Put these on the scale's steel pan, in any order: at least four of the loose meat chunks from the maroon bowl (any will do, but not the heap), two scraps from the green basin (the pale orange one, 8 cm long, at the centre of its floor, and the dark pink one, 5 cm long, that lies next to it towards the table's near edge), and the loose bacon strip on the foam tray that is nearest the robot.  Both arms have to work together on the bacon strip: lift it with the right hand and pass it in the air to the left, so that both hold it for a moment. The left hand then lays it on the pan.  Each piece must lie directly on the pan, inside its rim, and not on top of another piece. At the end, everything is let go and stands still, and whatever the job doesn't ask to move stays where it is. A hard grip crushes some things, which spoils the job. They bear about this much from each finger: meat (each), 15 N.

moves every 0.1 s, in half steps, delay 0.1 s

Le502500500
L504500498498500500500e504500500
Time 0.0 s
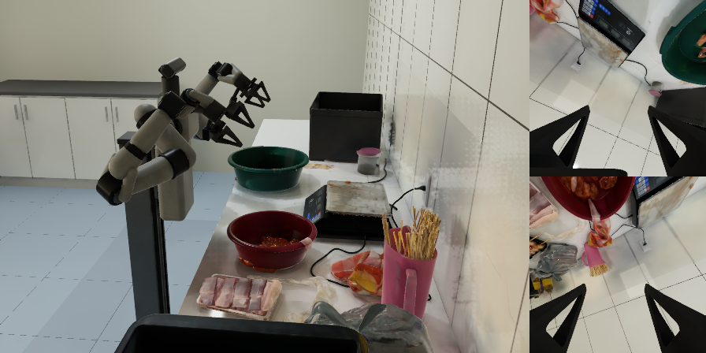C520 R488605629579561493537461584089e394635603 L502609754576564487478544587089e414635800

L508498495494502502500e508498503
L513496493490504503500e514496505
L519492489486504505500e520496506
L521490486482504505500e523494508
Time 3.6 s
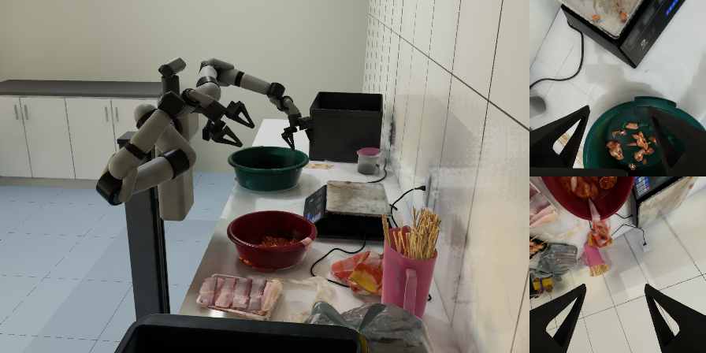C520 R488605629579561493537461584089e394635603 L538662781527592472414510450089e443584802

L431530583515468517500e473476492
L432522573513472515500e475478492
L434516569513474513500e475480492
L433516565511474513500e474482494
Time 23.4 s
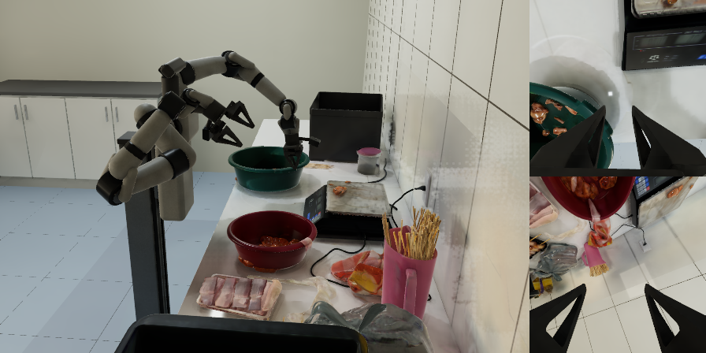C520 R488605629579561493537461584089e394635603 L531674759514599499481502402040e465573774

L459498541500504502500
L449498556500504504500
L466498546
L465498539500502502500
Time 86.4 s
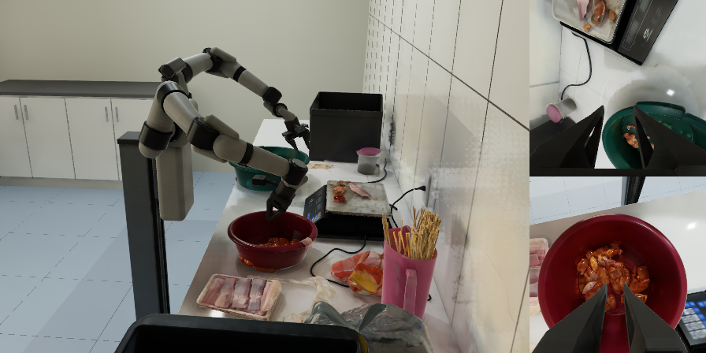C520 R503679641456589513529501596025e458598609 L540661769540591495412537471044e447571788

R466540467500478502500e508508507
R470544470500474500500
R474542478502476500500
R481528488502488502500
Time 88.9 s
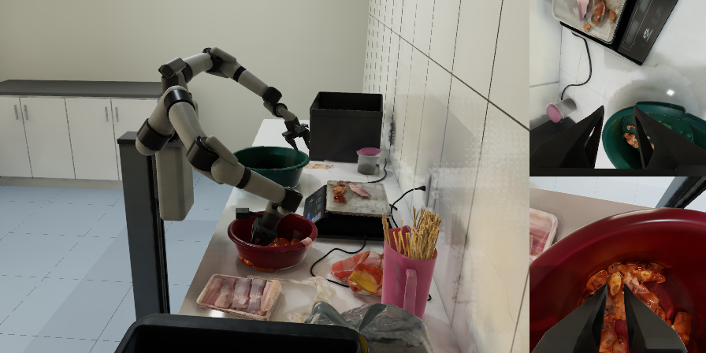C520 R490700629453588498496500600025e458611607 L540661769540591495412537471044e447571788

R498518500500506500500
R500518500500508500500
R500516500500508502500
R500516498
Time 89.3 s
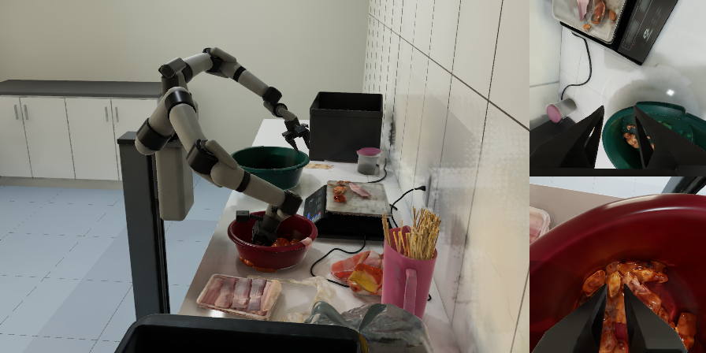C520 R490703629453588500498499600025e458614607 L540661769540591495412537471044e447571788

R502516500
R500516502
R498516500
R498514500
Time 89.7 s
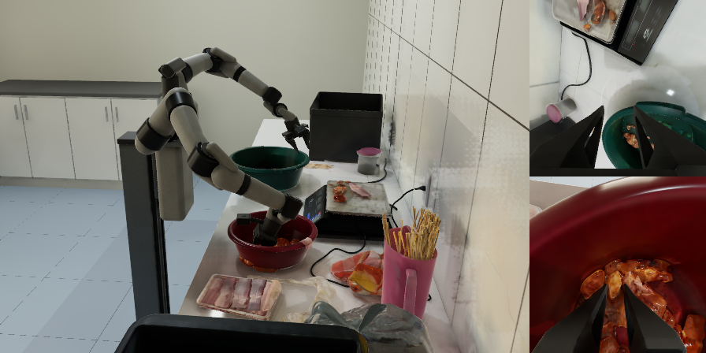C520 R491705629453588501500499600025e458616608 L540661769540591495412537471044e447571788

R498514500
R498512500
R500500500
R500500500500500500500
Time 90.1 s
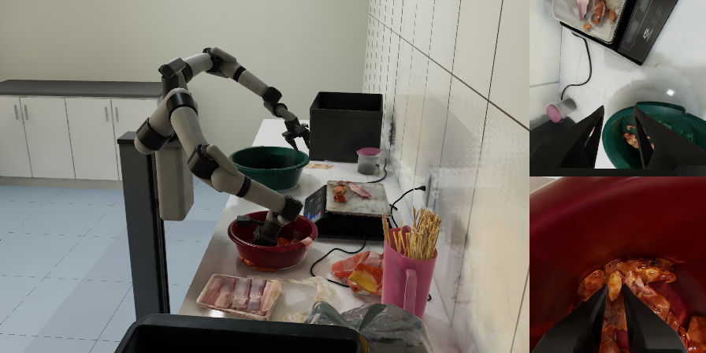C520 R491707629453588501500499600025e458617608 L540661769540591495412537471044e447571788

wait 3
R500498500
R500498500500500500495
R500500500500500500495
R500498500500500500494
R498500500500500500494
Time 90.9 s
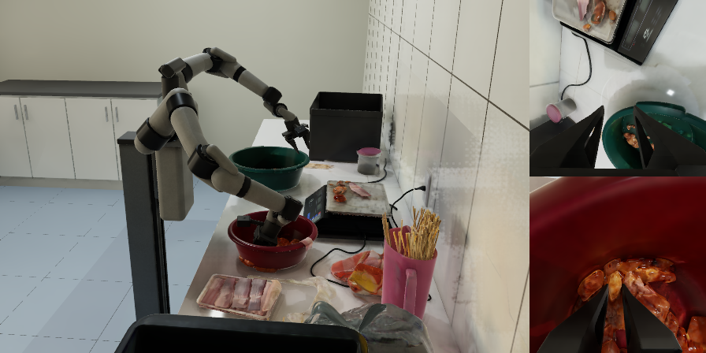C520 R491707629453588501500499600020e458617608 L540661769540591495412537471044e447571788

R500498500500500500494
R500500500500500500494
R502500500500500500495
hold
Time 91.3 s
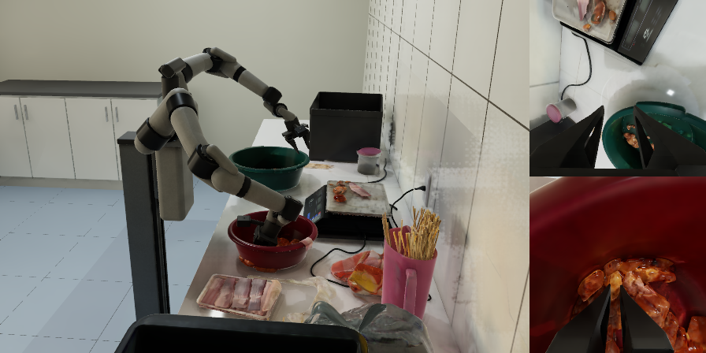C520 R491707629453588501500499600013e458617608 L540661769540591495412537471044e447571788

hold
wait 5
R502474500500502500500
R504448502500506500500
R525422510500522496500
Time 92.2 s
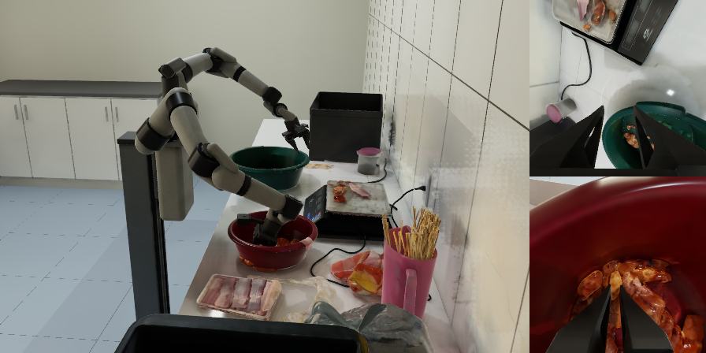C520 R491704630452588502501498600013e458615608 L540661769540591495412537471044e447571788

R543412519500534494500
R550414526500538494500
R552422526500540494500
R542446521500532496500
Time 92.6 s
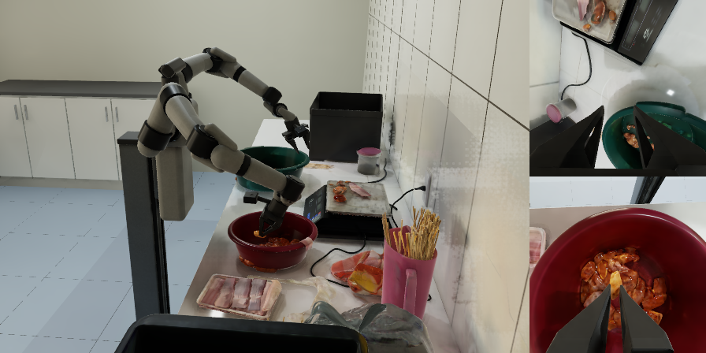C520 R497689634456589514520495598013e457603608 L540661769540591495412537471044e447571788

R531466516500522498500
R511488509500510500500
hold
R496502500
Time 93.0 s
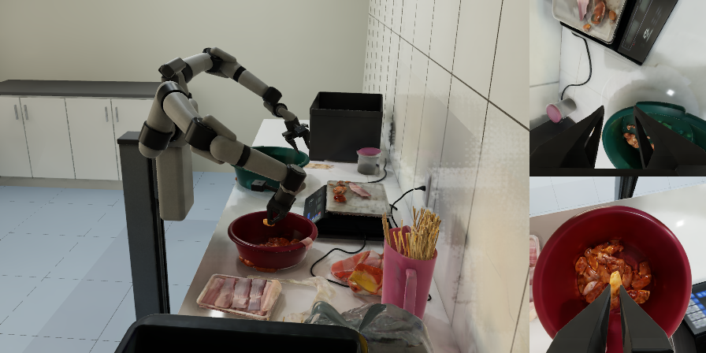C520 R504681638461589522536493593013e457598608 L540661769540591495412537471044e447571788

R496502500
R496504498
hold
hold
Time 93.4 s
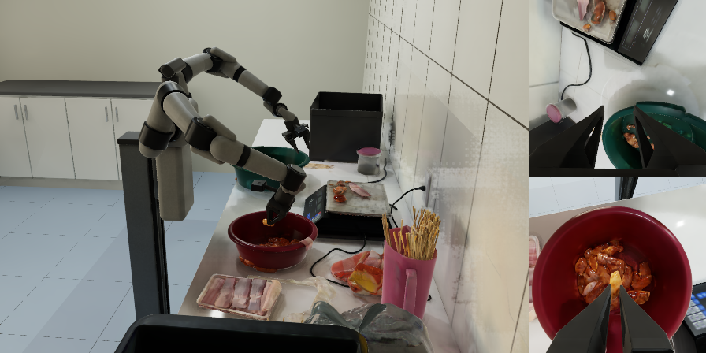C520 R504681638461589522536493593013e457598608 L540661769540591495412537471044e447571788

hold
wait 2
R517488513500512498500
R536478525502526498500
R553470538506532496500
